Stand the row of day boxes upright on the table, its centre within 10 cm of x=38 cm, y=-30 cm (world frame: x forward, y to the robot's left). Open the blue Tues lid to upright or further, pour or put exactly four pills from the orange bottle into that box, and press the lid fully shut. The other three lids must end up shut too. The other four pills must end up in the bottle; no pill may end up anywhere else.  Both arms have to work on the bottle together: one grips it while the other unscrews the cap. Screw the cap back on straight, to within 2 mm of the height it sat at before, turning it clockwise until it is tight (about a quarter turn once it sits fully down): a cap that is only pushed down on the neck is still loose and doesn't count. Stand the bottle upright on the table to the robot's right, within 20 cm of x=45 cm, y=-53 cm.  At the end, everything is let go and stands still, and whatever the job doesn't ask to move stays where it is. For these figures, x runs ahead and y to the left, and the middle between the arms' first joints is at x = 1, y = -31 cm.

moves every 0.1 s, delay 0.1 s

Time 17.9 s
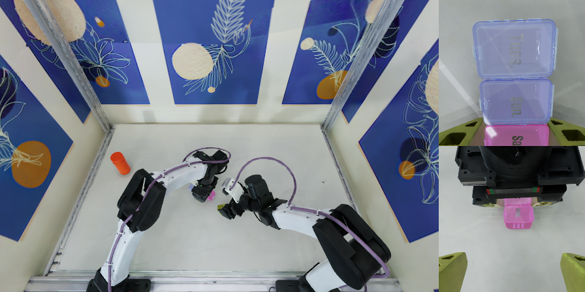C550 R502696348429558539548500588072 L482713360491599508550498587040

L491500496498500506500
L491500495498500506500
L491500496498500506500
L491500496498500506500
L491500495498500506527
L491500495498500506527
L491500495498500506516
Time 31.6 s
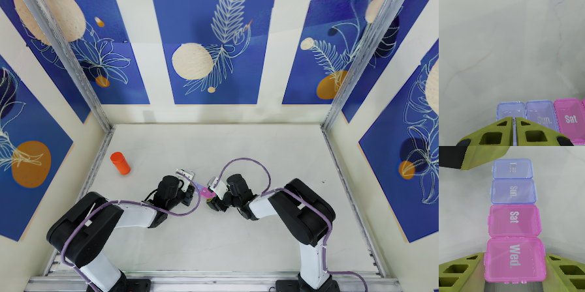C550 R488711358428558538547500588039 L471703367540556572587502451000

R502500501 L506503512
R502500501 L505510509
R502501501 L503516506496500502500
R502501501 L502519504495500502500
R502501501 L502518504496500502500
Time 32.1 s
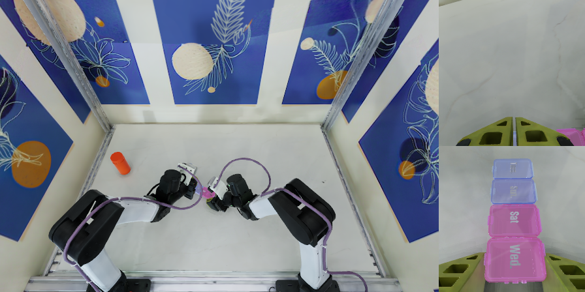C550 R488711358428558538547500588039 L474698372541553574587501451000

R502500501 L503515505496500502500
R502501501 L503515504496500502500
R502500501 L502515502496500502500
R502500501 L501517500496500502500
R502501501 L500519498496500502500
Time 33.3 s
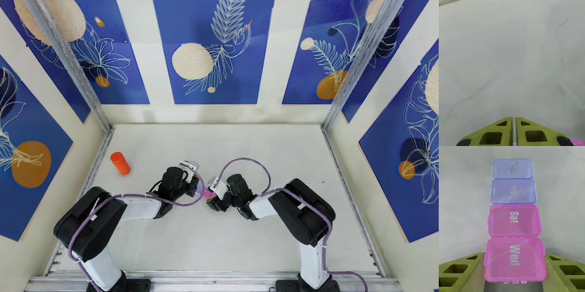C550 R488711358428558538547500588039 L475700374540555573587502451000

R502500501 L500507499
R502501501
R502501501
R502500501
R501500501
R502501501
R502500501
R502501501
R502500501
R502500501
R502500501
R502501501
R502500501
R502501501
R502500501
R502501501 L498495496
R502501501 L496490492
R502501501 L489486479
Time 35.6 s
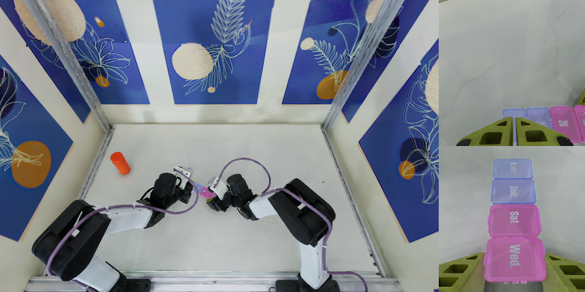C550 R488711358428558538547500588039 L469697364540556573587502451000

L487504475
L490498481
L492497484
L493497486
L494498487
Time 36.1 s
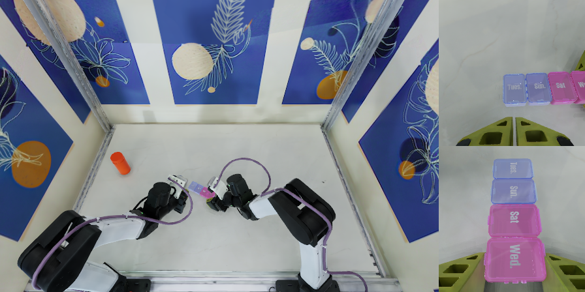C550 R488711358428558538547500588039 L465700357539558572587502451000

L494497487
L494496488
L495495489502500498500
L497494492503500498500
L498495494502500498500
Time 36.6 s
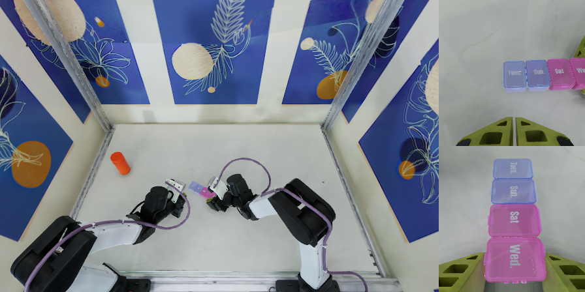C550 R488711358428558538547500588039 L463700354538558572587502452000

L498495495
L499494496502500498500
L499494496502500498500
L499494496502500498500
L499494496502500498500
L499495495
L499496496
L500498498
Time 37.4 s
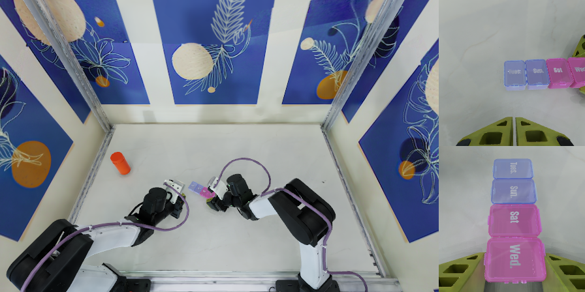C550 R488711358428558538547500588039 L463700353539557572587502452000

L500498499
L501498499
L501498499
L501498499
L501498499
hold
L500498499
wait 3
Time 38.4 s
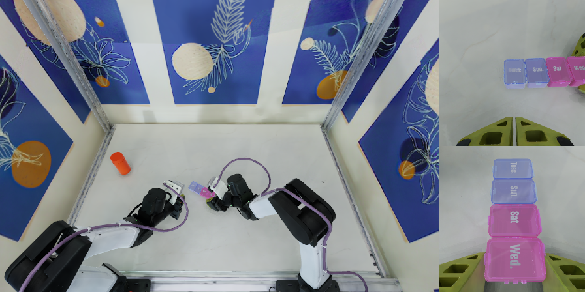C550 R488711358428558538547500588039 L462700353539557572588502452000

hold
hold
L501498500
hold
hold
hold
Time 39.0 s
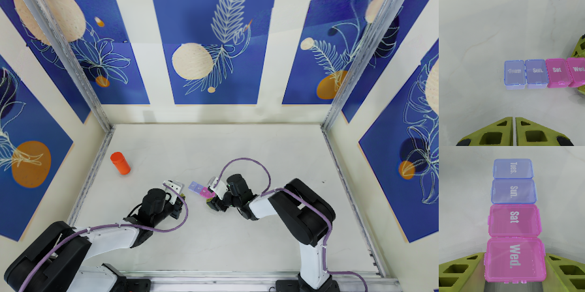C550 R488711358428558539547500588039 L462699353539556573588501452000

hold
L505504507
L510506513
L512516517
L513522519500499500500
L511521518
L509518517503498499500
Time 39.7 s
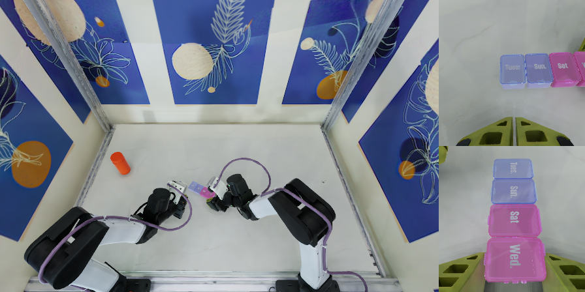C550 R488711358428558539547500588039 L464706355538559571588501452000

L510508522505498498500
L513502526505498498500
L515497529504498498500
L515498529503499499500
L512502524
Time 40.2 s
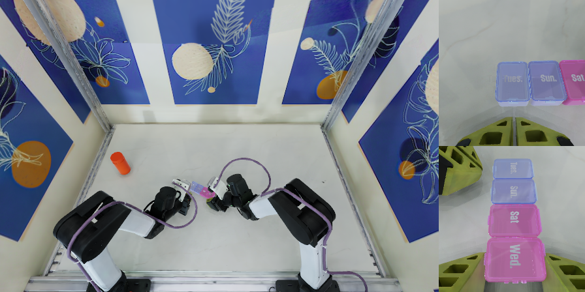C550 R488711359428558539547499588039 L468710361538556573588501453000

L509506520
R497500497 L507501515
R496500495498497502500 L505496512
R494500493498496502500 L504488510
R494500493498496502500 L504480510
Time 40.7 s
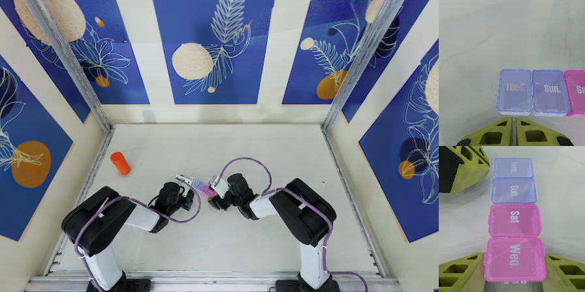C550 R490712361431559543551497586039 L470710365538556573588501453000

R494500493498496502500 L503477509
R494500493498496502500 L503475509
R494500493498496502500 L503484508
R494500493498496502500 L501495505
R494500493498496502500 L499504502497500503500
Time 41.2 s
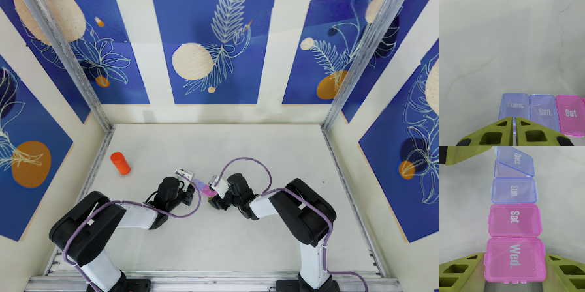C550 R489712360430558542550498586039 L471702367539553575588501453000

R495500495499497501500 L499504502497500503500
R496500495499497501500 L499503502497500502500
R496500496 L499503502498500502500
R496500496 L499502503498500502500
R497500497 L500502503498500502500
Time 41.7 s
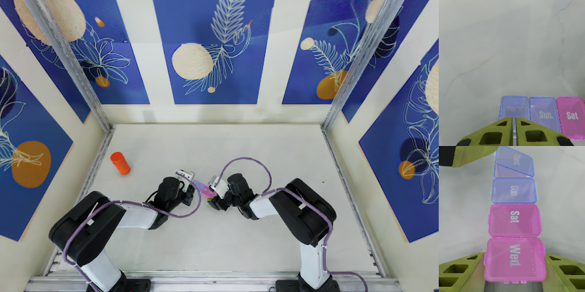C550 R489712360430558540549499587039 L471703367539554575588501453000

R497500497 L500502503498500502500
R497500497 L500502503498500502500
R497500498 L499502503498500502500
R497500498 L500502503498500502500
R497500498 L499502502
R497500498 L499502502
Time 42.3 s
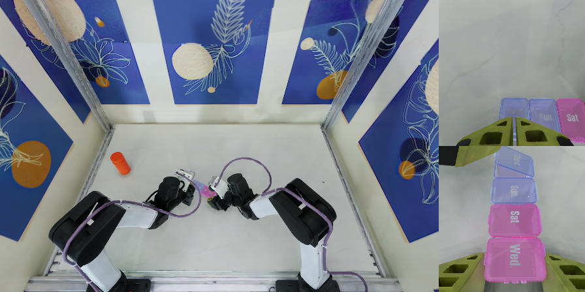C550 R489712359429558540549499587039 L471703367539554574588501453000

R497500498 L499502502
R497500498 L499502502
R498500498 L499502502
R498500499 L499502502
R498500499 L499501502
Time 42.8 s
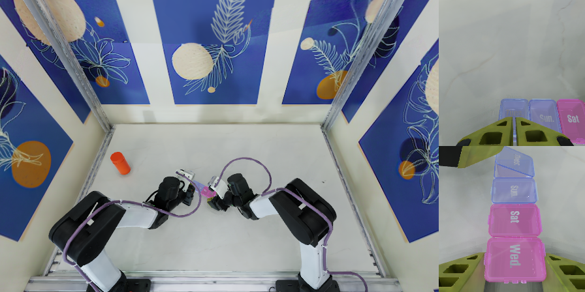C550 R489711359429558539548500588039 L471703367539555574588501453000

L499502502
L499502502
L499502502
L499502502
L499502502
L500501502
hold
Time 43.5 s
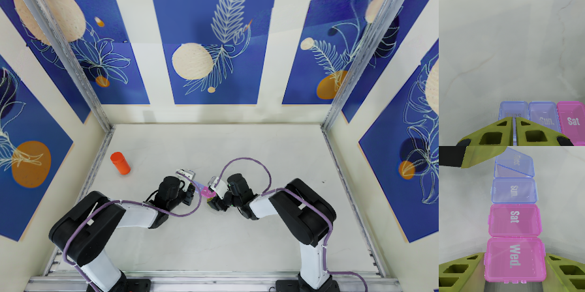C550 R488711359429558539548500588039 L471703367538555574588501453000

L500502500
L499502500
L499502500
L499502500
L496500492
L492498483
L486500472
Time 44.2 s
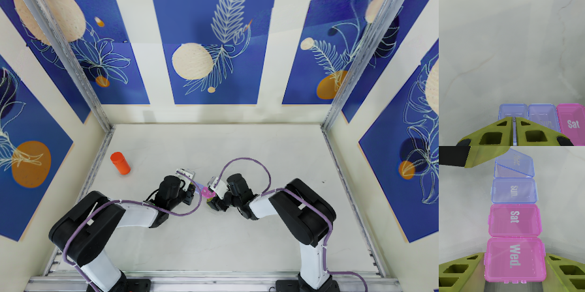C550 R488711359428558539548500588039 L471702367538555574588501453000

L481504464
L486517474
L493525486
L500524500
L503522506
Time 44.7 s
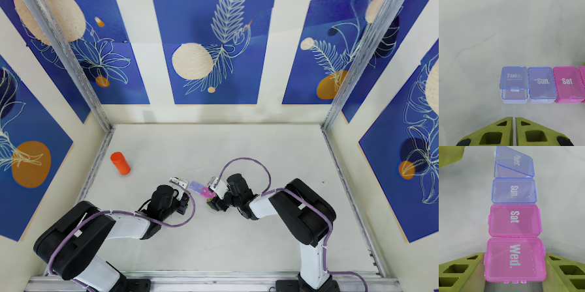C550 R488712359428558539548500588039 L466706359538557573588501453000

L506513512
L510504518504500499500
L512497524504500498500
L513496525504499498500
L509500520
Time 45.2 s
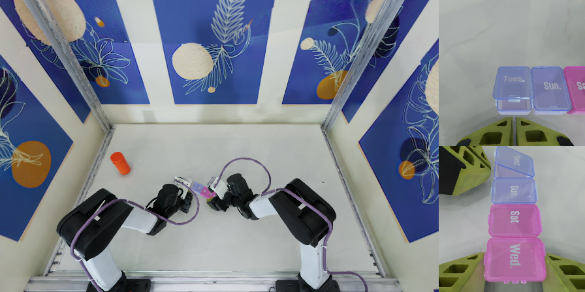C550 R488712359429558539548500588039 L469711363537558572588501453000

L509501518
R497500496 L506496514
R495500493499497502500 L504491510
R494500492499496502500 L503483508
R494500492499496502500 L504474509503500499500
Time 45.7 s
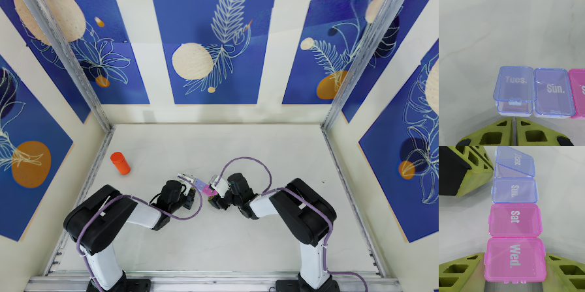C550 R490712361431559543551498586039 L470711366537559572589501453000

R494500492499496502500 L504471509504500499500
R494500492499496502500 L504469509505500498500
R495500493499496502500 L504474510506500497500
R496500495 L502484506504500498500
L500495502
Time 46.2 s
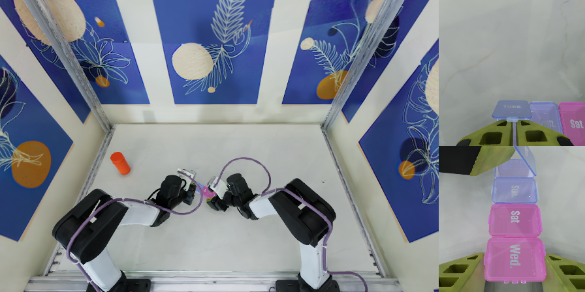C550 R488711358428558538547501588039 L472704368538557573589501454000

R504500504 L500498500
R504500505501503499500 L500497500
R504500506502503499500 L501498500
R505500506502503499500 L500498500
R505500506502503499500 L500498500
R505500506502503499500 L500497501
R505500506502503499500 L500498500
R505500506502503499500 L500497500
R505500506502503499500 L500498500
R505500506502503499500 L500497500
R504500506502503499500 L500497500
R504500506502503499500 L500498500
R504500506501503499500 L500498500
R504500505501503499500 L500497501
R504500505501503499500 L500497501
R504500505501503499500 L499498501
R504500505501503499500 L500497500
R504500505501503499500 L500497500
R504500505 L500497500
R503500504 L500497500
R502500503 L500498500
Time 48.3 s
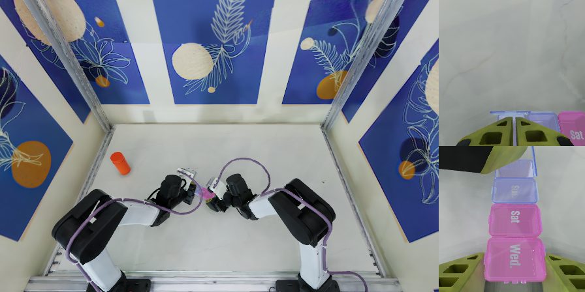C550 R487711357427558537546501589039 L472704368538557573589501454000

R502500503 L500497500
R502500503 L500498500
R502500503 L501498503
R502500502 L502498506
R502500502 L504497509
R501500502 L505498510
L504502509
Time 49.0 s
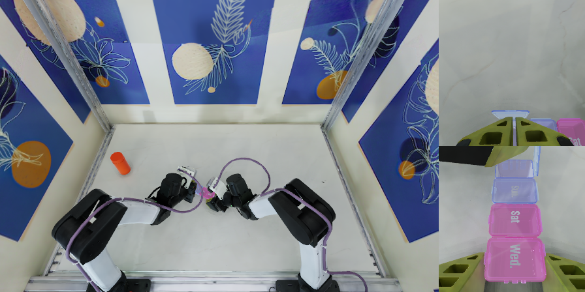C550 R487711358428558537546501589039 L473701370538555574589501454000

L503507507
L502511503497500502500
L501513503497500503500
L502513504497500502500
L501512504497500502500
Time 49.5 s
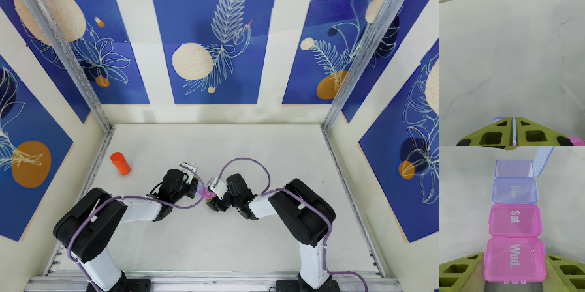C550 R487711358428558538547501589039 L475699373539553575589501454000

L499512502497500502500
L499512500497500502500
L499513499497500502500
L499512499497500502500
L499512499497500502500
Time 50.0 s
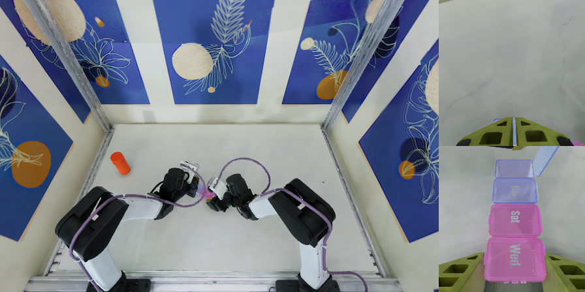C550 R487712358428558538547500588039 L475699374539554575589501454000

L499512499497500502500
L499511500498500502500
L499511500
L499510500
L499508500
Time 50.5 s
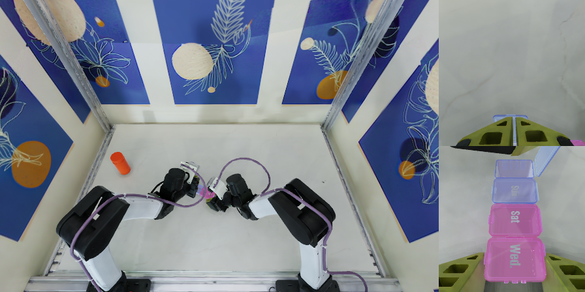C550 R487712358428558538547500588039 L475700374538555574589501454000

L499507500
L499507500
L499507500
L499507500
L499507500
L499506500
L500504500
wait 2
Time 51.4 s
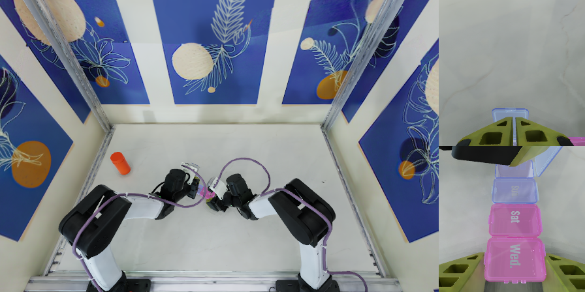C550 R487712358428558538547500588039 L475702374538556573589501454000

hold
hold
R500500500500500500528
R500500500500500500528
R499499499500499501516
R498498499
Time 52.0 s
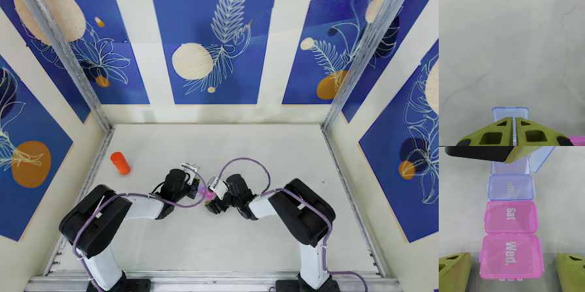C550 R488712359429559539548500588066 L475703374538556573588501453000

R498498499
R498498498 L500498501
R499489498 L498494498500500500508
R501481497 L497490494500500500508
R505464495501499502506 L491478486500500500524
R508447494501499502506 L484467479500499500520
R509439494500500506506 L468459480499494500525
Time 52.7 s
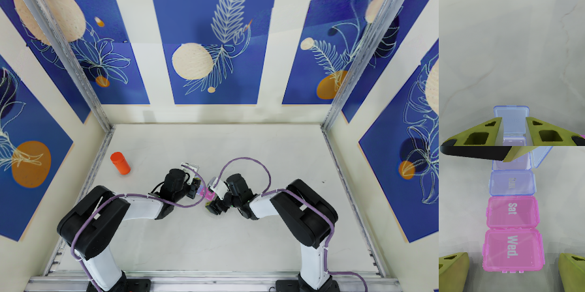C550 R489710357430561538548501588070 L474700373538556574589502454019

R508441495498500509500 L454463484497490500515
R507459494493501512500 L445479490493487502520
R505472492490501514500 L445493490490486502514
R503475491489501515500 L450499490489487502507
R500476490492499513500 L467500489491491501500
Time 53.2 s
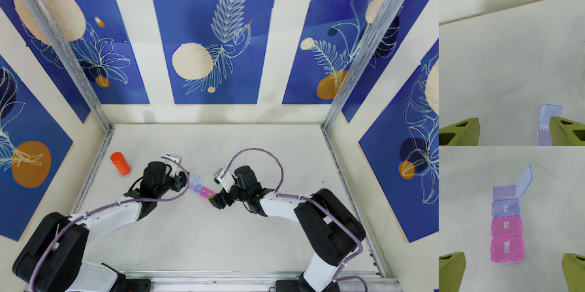C550 R494697358428557539553509584075 L458684372528554579594502465052

R498470492494499515505 L467493492493491500514
R498467493494500517505 L465486495495489499514
R499466493493501518500 L457480499496487498507
R497466496497500516500 L469482498498490498500
R496463497498500517500 L469484497497490498514
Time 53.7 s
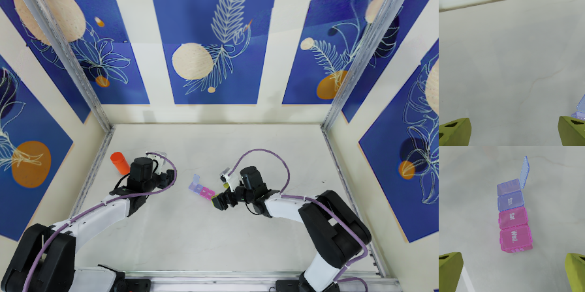C550 R497697355424555535556527579079 L444682373516560579598503478065

R496462497498500519500 L466487496496489498514
R498460497496501520500 L457485498496487498508
R497462498499500517500 L467485497498489497500
R497460498499500517500 L469487496498490497511
R497460497499500518500 L466489495497489497511
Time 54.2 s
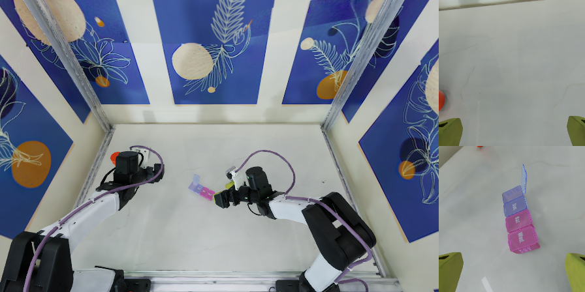C550 R498694355420548535556542572079 L430679375505562578600503491081

R499460497497500520500 L457488497497487497506
R498463497499499517500 L468489497498490497500
R498462497500499517506 L471492497498491497500
R498460496499500518506 L469497496497490497500
R500459496498501519500 L460498498496488497500
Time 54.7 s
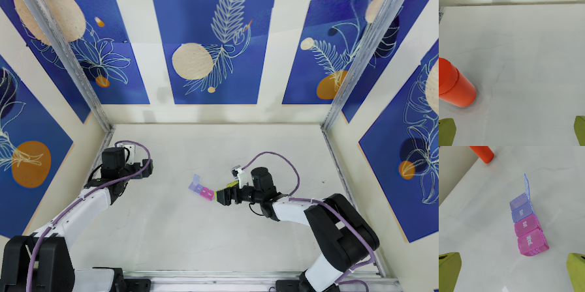C550 R500690355415540535553557562085 L415676377493563577600503506089

R499461497500500516500 L469500498496490497500
R499460497500500517500 L471504498496492497500
R500459496499500518500 L469506497496494497500
R502460495498500519500 L463505498496493497500
R503456495497502521505 L468504499497496497500
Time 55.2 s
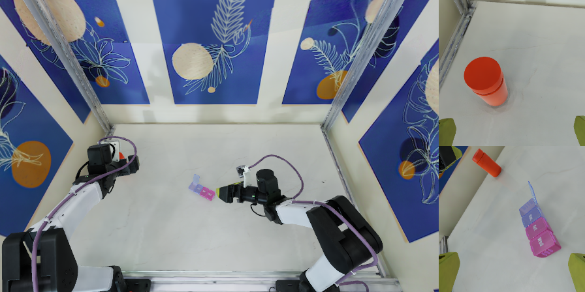C550 R502687354413531538548571552085 L398676378481565574598503522089

R504453495495502524505 L479503500498500497500
R504451494494503525500 L493503499498503497500
R505449495494504526500 L500501499498503497500
R506448494494504527500 L505499499499504498500
R507448494494504527500 L506499499499503497500
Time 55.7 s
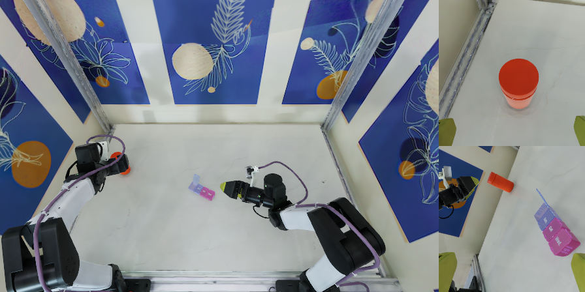C550 R504682353411520542536587535089 L391677379479566572597504524089

R508448495494505527500 L506501498499503497500
R508448495494505526500 L506501498499503497500
R510448496494506525500 L505501498499503497500
R511449497496506523500 L505501497499503497500
R511452497498505520500 L505501497499502497500
